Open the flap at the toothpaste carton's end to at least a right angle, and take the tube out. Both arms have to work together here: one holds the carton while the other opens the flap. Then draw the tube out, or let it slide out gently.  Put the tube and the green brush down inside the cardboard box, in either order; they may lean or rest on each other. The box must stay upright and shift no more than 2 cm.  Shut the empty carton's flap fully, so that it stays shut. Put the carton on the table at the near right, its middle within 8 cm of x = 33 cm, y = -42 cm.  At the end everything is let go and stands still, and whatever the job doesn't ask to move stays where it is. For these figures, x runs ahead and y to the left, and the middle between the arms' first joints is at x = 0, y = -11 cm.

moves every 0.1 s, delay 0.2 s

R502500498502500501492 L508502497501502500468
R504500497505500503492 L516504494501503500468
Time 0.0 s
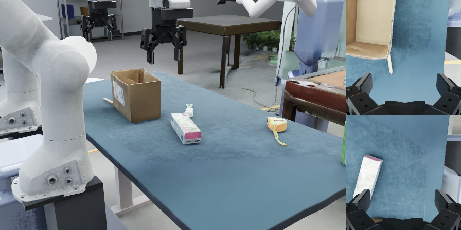C521 R495563520498600501417499445085e398478453 L425564623497600500417497445085e329478558

R510499493511501506494 L538509486503507501471
R515499490516501510500 L557514478504510501480
R519499488521501512500 L573519472504513502489
R522499487523501514500 L582522469504513503500
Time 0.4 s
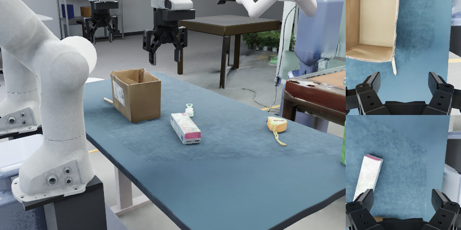C521 R496563518495600506416499446077e399478452 L430564622498600504414500448059e331477559

R523500487523501515500 L586524469503514504500
R523500488523501515500 L587525470503514504500
R522499488522500516500 L588525473504514504500
R522498489523499516500 L588525474505513504500
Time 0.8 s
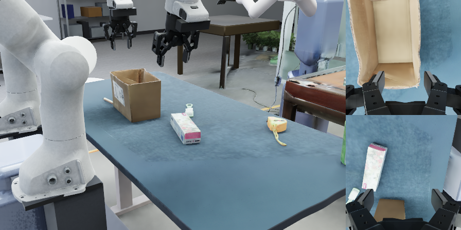C521 R502562513484594529414502448076e403477450 L452569612498599510408502462053e345472566

R522498490522499516500 L588525474506513503500
R523498490522499515500 L589525474506514503500
R520499493517499512500 L588529474505514503500
R517500496513498509500 L587534474505513503500
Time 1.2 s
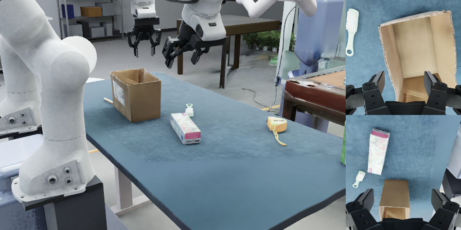C521 R508562508473582551413502451076e413475451 L476574604498599516403502477053e366470575

R511500500507497506500 L583546476504512503500
R506499504504497504500 L578556477504511502500
R502499505502497503500 L568566481504509502500
R500498505502498502500 L559573484503507502500
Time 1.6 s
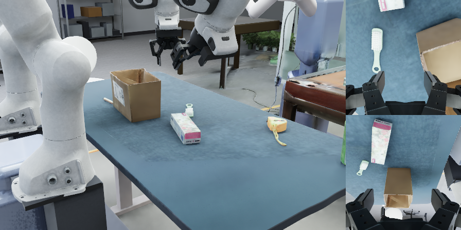C521 R512562506467573560412501452076e421473453 L498583596500597522400501492053e388476582

R500498503502498502500 L544563489502505501500
R499499503503498502500 L533551494502503501500
R500500502502498502500 L522530499
L515513501
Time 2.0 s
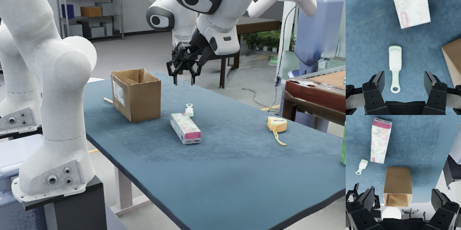C521 R513561506466572560413500451076e423472454 L512601590500597524400499501053e406486587

L511504502
L507500502
L505501502
L503503501
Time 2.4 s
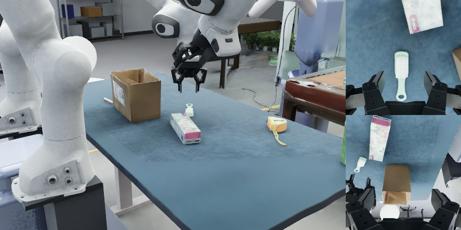C521 R513562507464571561414499449076e425472455 L516606590500597524400499502053e411490588

L502504501
L501504500
L501503500
hold
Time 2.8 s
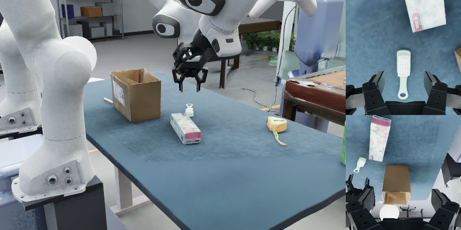C521 R513562507464571561414499449076e425472456 L517606590500597526400500502053e412491587

hold
hold
L499499501
L498499500
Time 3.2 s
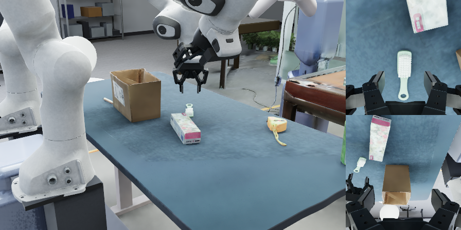C521 R513562507464571561414499449076e425472456 L518607590500597526400500501053e412491587

L498499500
L498499500
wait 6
L500507502
L500516504
L500539510
L500561515
L502568515
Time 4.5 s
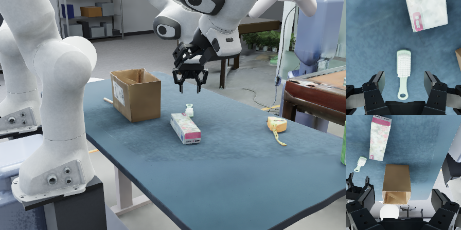C521 R513561507464571561414500449076e425472455 L517608591499596527400499501053e413492588

L503566513498501498500
L505551508498501498500
L507535505499501497500
L508521503499501497500
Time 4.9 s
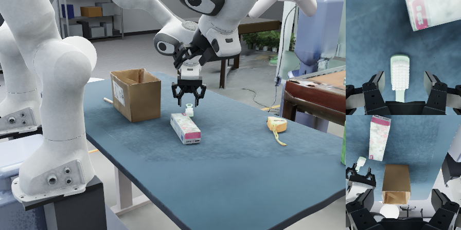C521 R513561507464571561414499449076e425472455 L515625596498596527400497501053e419498590

L509513501499501497500
L509508500499500497500
L508506500499500497500
L507505500499500497500
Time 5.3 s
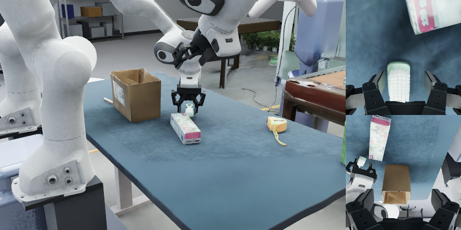C521 R513561507464571561414499449076e425472455 L515632597498596527400497502053e421502591

L507505499
L506506499
L506506499
L505506500
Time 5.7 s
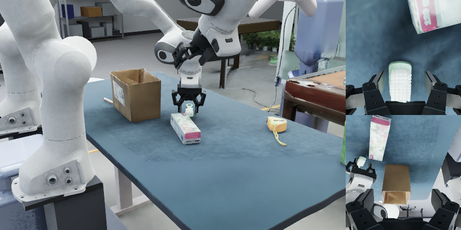C521 R513561507464571561414499449076e425472455 L516632597498596527400498502053e422502591

L503504500
L502502500
hold
hold
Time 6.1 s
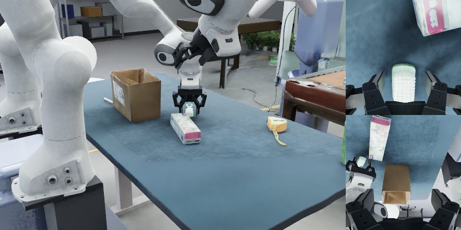C521 R513561507464571561414499449076e425472455 L517633597500597526400499502053e422503591

hold
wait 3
L499499501500500500460
L499499501500500500460
L499499500500500500460
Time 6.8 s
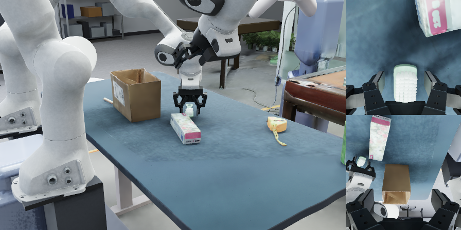C521 R513561507464571561414499449076e425472455 L518633597500597526400500502051e422503591

L499499500500500500460
L499499500500500500468
L499500500500500500470
L499500500500500500470
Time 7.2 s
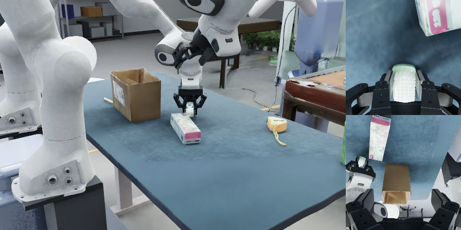C521 R513561507464571561414499449076e425472455 L518633597500597526400500502029e422503591

L499500500500500500470
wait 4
L499491500
L499482500
L495458500499498500490
L491437499498496500490
L478419498495490500490
L467410497492486500490
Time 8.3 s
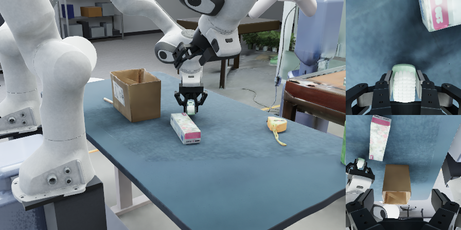C521 R513561507464571561414499450076e425472455 L519629598502597526400502501029e420500591

L457409498491483500490
L452411498490482500490
L445417497489480500490
L439422495487478499490
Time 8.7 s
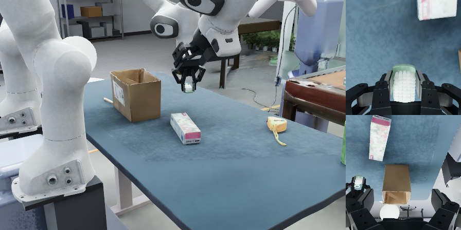C521 R513561507464571561414499450076e425472455 L515604597502598520401505485029e408488589

L425441493486475499490
L413457493485472498490
L405477492486471498490
L401489492486471497490
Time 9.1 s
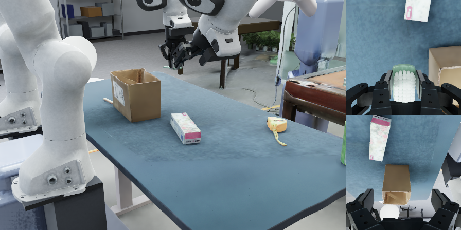C521 R513562507464571561414499449076e425472455 L501582597502600508408505461029e389476584

L417496493489477497490
L436498494492482496490
L461498495496489496490
L479498494497494497490
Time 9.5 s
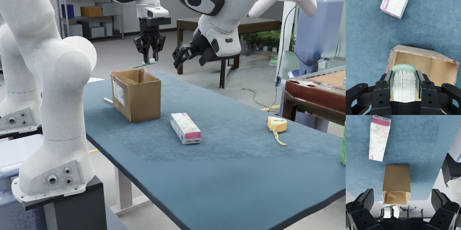C521 R513562507464571561414499449076e425472455 L477578596502600496422499438029e368470576

L491499494498497498490
L497499494498498498490
L499499495
L499499495
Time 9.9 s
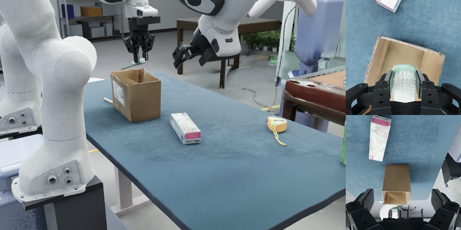C521 R513561507464571561414499449076e425472455 L470578596504600495426500433029e360470572

L499499495
L499499497
L499499498
hold
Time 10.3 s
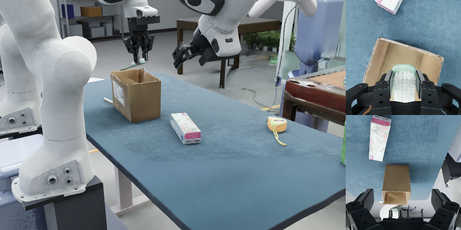C521 R513561507464571561414499449076e425472455 L470578595506600493427500431029e359470572

hold
hold
hold
hold
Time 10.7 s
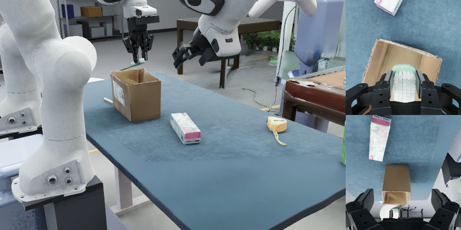C521 R513561507464571561414499449076e425472455 L470577595506600493427500431029e359470571

hold
hold
hold
hold
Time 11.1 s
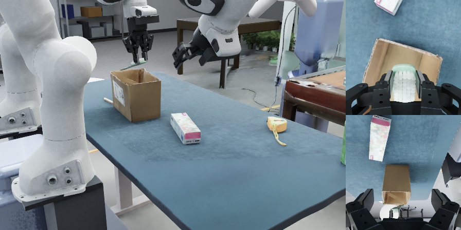C521 R513561507464571561414499449076e425472455 L470577595506600493427500432029e359470571

L501506499497500498490
L501511499495500496490
L500525499488500490490
L499537501482500485490
L498548501478500481490
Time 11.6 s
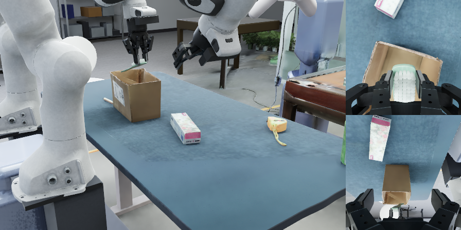C521 R513561507464571561414499449076e425472455 L470579594510599490427500432029e359470572

L497555501477500479490
L499553499482501484490
L502548497488501489490
L507539495494501495490
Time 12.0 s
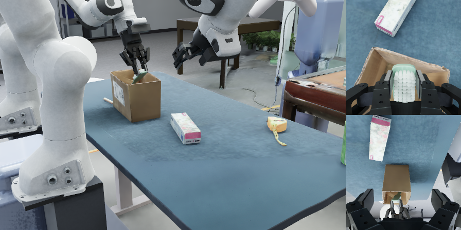C521 R513561507464571561414499449076e425472455 L469591594530590468427499431029e361470576

L511532493497502498490
L511524494
L512517495
L512510498
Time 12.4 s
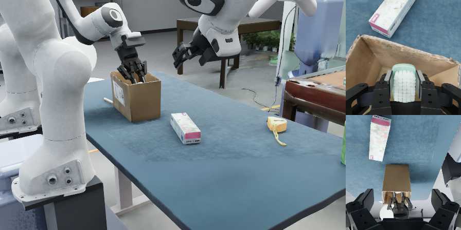C521 R513561507464571561414499449076e425472455 L468602593536585461427499432029e370471580

L511506499
L510503499
L509502499
L508502499
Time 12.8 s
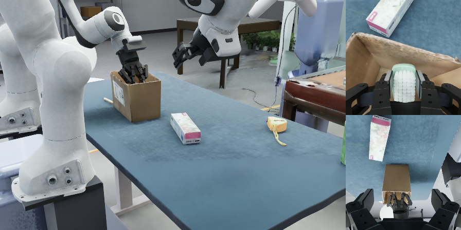C521 R513561507464571561414499449076e425472455 L469605593535585460426499432029e373471581

L508503499
L507503499
L505503499
L503502500
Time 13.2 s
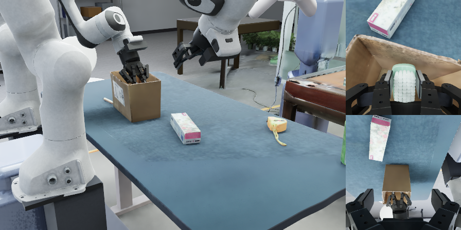C521 R513561507464571561414499449076e425472455 L470605593535585460426499432029e374471582

hold
hold
hold
hold
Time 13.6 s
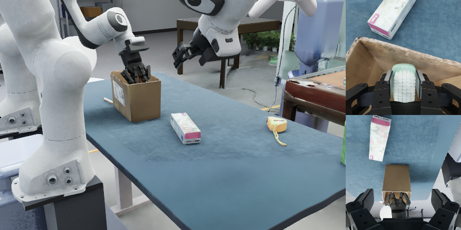C521 R513561507464571561414499449076e425472455 L471606592535585460426499433029e376472582

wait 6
L499500500500500500514
L499500500500500500511
L499500500500500500511
L499500500500500500506
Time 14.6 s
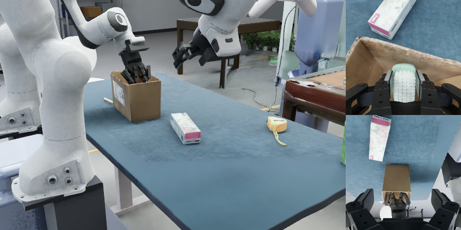C521 R513561507464571561414499449076e425472455 L471606593535585460426499433032e376472582

hold
hold
hold
hold
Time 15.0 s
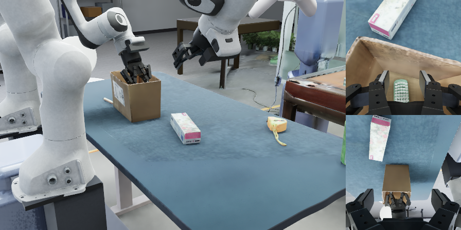C521 R513561507464571561414499449076e425472455 L471606593535585460426499433041e376472582

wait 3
L498491501
L497482502
L494460505
L491440507
L494426501501502502540
L498420495502504503540
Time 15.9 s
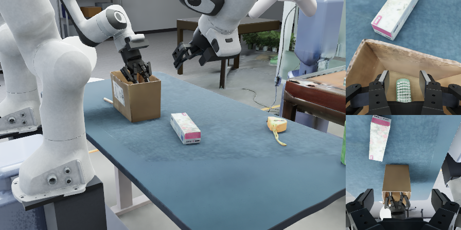C521 R513561507464571561414499449076e425472455 L472602594536585461426500433041e372471581

L516450477506509505540
L534482462510513507533
L548512450512517510524
L558530446513518512515
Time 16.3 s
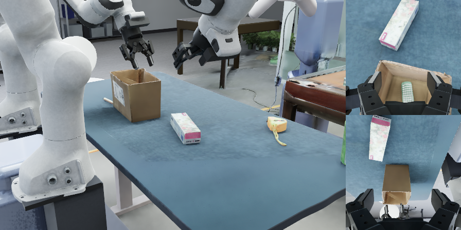C521 R513561507464571561414499449076e425472455 L474582593534586463422504438065e360470577

L567537448513518512507
L572539451514518511500
L573538454513517510500
L572536456513516509500
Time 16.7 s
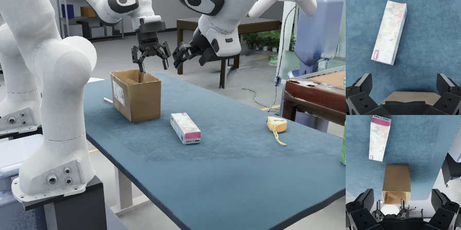C521 R513561507464571561414499449076e425472455 L487586576519594470411504455085e373471577

L560530466510512508500
L547524475508509507500
L530515489505505506500
L517508499504501505500
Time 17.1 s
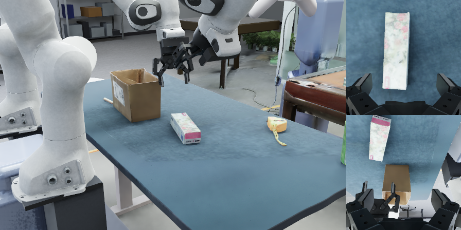C521 R513561507464571561414499449076e425472455 L504595563509597480404503473085e393478580

L509503504503499504500
L504501505503499504500
L502500504503499503500
L502501504502498503500
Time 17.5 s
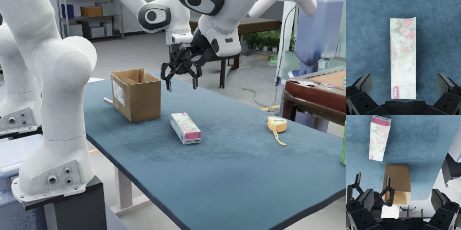C521 R513561507464571561414499449076e425472455 L510598560506598481403502476085e401482580

L502502503502498503500
L502502502
L502502500
L501501499
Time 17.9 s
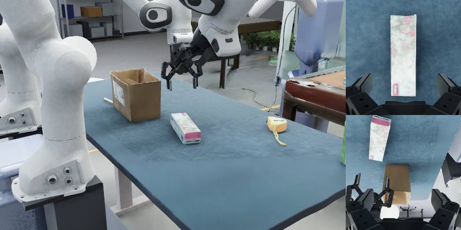C521 R513561507464571561414499449076e425472455 L510598561504598483403500475085e401482580

hold
hold
hold
hold
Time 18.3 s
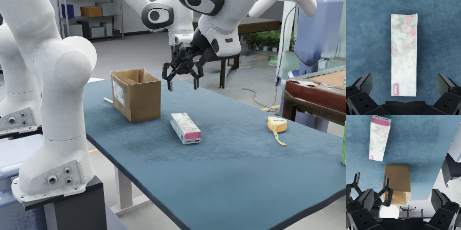C521 R513561507464571561414499449076e425472455 L510598561503599483403499475085e402483580

hold
L500507497
L500515494
L502537487
L505557480
L509574475
L510584472
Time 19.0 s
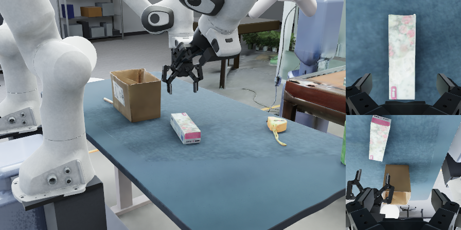C521 R513561507464571561414499449076e425472455 L510602559502599483403498475085e405485580

L510573478
L511559485
L512538493499500497500
L512523497499499496500
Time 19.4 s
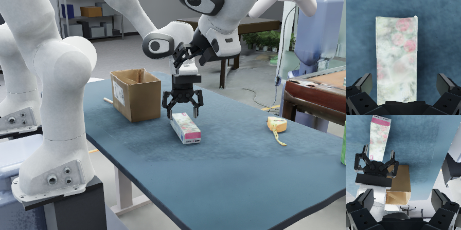C521 R513561507464571561414499449076e425472455 L510625551501599484403497475085e415493578

L511510500500499496500
L509503500500500497500
L508500500500500497500
L506500499
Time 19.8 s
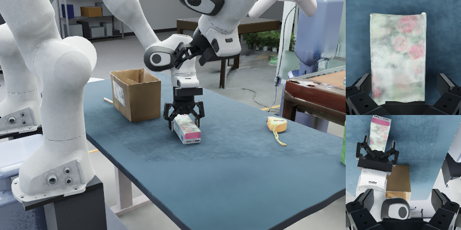C521 R513561507464571561414499449076e425472455 L511633550501599483403497475085e420498578

L505501499
L504501499
L504502500
L503502500
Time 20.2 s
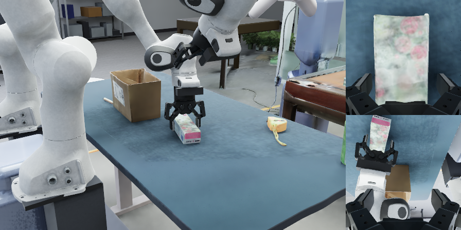C521 R513561507464571561414499449076e425472455 L512632550502599483403498475085e420499578

hold
hold
hold
hold
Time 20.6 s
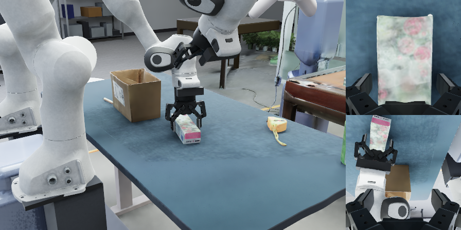C521 R513561507464571561414499449076e425472455 L513633550504599483403499475085e421499578

hold
L499499500500500500460
L499499500500500500460
L499499500500500500460
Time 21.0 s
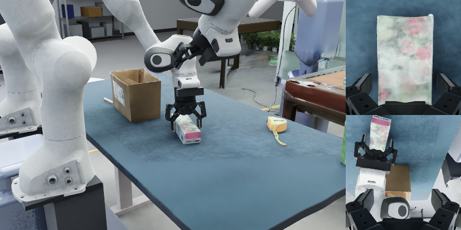C521 R513561507464571561414499449076e425472455 L513633550504599483403499475083e421499578

L499499500500500500460
L499499500500500500460
L499499500500500500460
L499499500500500500460
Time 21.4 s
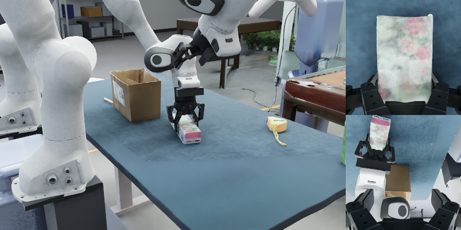C521 R513561507464571561414499449076e425472455 L513633550504599483403500475056e421499578

L499499500500500500460
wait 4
L499490500
L499481500
L499457500
L498435500
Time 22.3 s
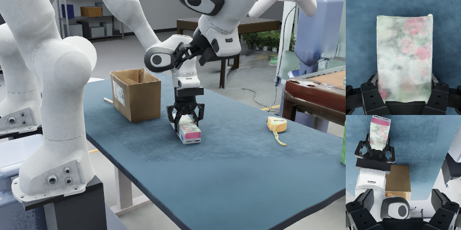C521 R513561507464571561414499449076e425472455 L513632550504599483403500475056e420498578

R498499508503500501500 L493415502499499501490
R495498516505500503500 L489404505
R489496537513499508500 L479404515495496500490
R484494557519498512500 L469409522492494500490
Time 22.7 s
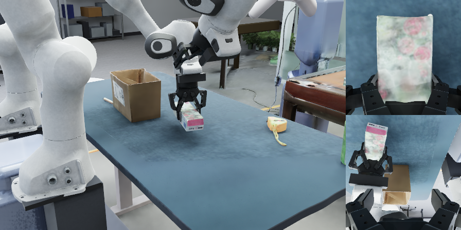C521 R512562507464571561414499449076e425472455 L515617550506599484403502475055e414492578

R480494571524497515500 L457423535488492498490
R479497577527495516500 L448433544486492497490
R480498577528495516500 L439447552484491495490
R482498576529496516500 L434456556483490494490
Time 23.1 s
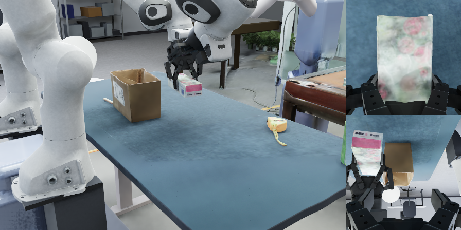C521 R507559523457555572414498449076e429471457 L511591557510597478405502468055e398480579

R483498576529496516500 L431463557482489493490
R485498576529496516500 L431465557481488492490
R484499576527497515500 L434466554481488491490
R484500576526497513500 L438466551481489490490
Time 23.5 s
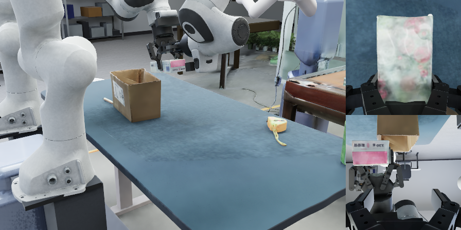C521 R498557546446524581416497445076e439471468 L496579576519591464411501455056e378472579

R486500566520498509500 L450470537485492491490
R487500555515498505500 L463475523488494492490
R490498544509499501500 L479481506491498494490
R490493538507500499500 L491486495494500495490
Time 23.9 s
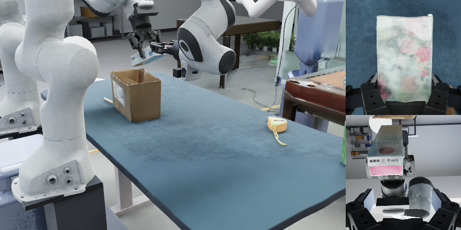C521 R490556567443498582418496442076e449473483 L479572594531584454418499443056e362470577

R494492529506501498500 L497490490495502496490
R497494524504501498500 L500491490496502496490
R501496516503502498500 L501491491496502496490
R504497511503502497500 L501491492497502496490
